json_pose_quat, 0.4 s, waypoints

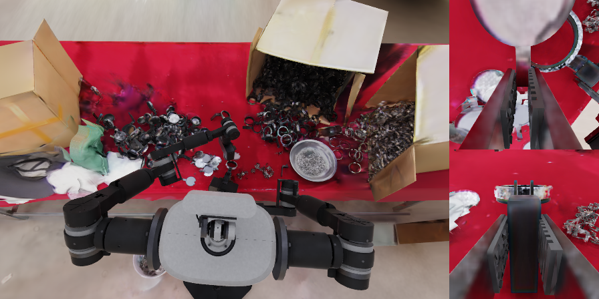R 418 -21 39, 87 -19 -45, -23 -97 -2, 19. L 511 -1 81, -16 -3 -99, -90 -41 16, 9. Camera -92 -10 1299, 47 1 -88, 7 -100 2
{"right": {"position": [0.418, -0.021, 0.039], "rotation": [0.050, 0.847, -0.104, 0.520], "gripper": 0.019}, "left": {"position": [0.511, -0.001, 0.081], "rotation": [0.055, 0.837, -0.542, -0.060], "gripper": 0.009}}

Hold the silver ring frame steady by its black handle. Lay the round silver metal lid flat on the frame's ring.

{"right": {"gripper": 0.000}, "left": {"position": [0.491, -0.011, 0.082], "rotation": [0.045, 0.918, -0.386, -0.081], "gripper": 0.000}}
